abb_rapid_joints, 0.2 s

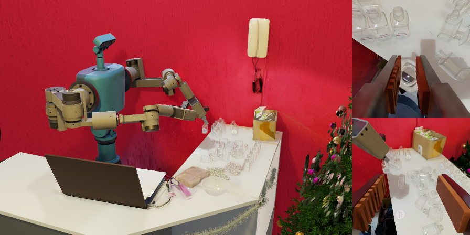R joints 0 52 -70 149 41 -68, 538 -106 235, 35 87 -34, 93 -35 4, 44. L joints -9 100 -53 -66 94 -92, 533 161 103, 46 25 -85, 51 -86 2, 12. Camera 1028 -1679 821, -32 88 -34, 94 34 0
T_ROB_R: MoveAbsJ [0.2,51.8,-70.2,148.9,41.0,-67.9], vmax, fine, tool0;
T_ROB_R: g_MoveTo 44.0;
T_ROB_L: MoveAbsJ [-8.5,99.8,-53.3,-66.3,94.2,-92.0], vmax, fine, tool0;
T_ROB_L: g_MoveTo 12.0;

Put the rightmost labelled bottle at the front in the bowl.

T_ROB_R: MoveAbsJ [0.3,52.1,-70.2,148.7,40.8,-67.8], vmax, fine, tool0;
T_ROB_R: g_MoveTo 43.8;
T_ROB_L: MoveAbsJ [-10.8,99.7,-49.7,-75.8,89.1,-87.3], vmax, fine, tool0;
T_ROB_L: g_MoveTo 9.5;
